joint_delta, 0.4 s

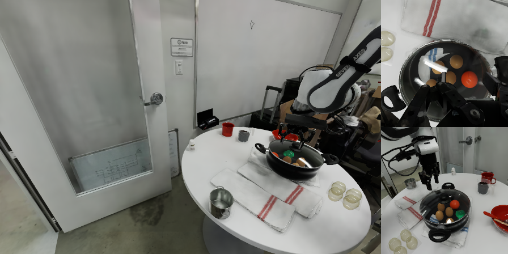R joints 0 35 -4 -125 6 161 62, 546 -46 179, 0 0 -100, 94 34 0, 63. Camera 334 707 582, 72 -53 -45, -59 -81 1

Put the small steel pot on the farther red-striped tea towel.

R581503493494498504582473
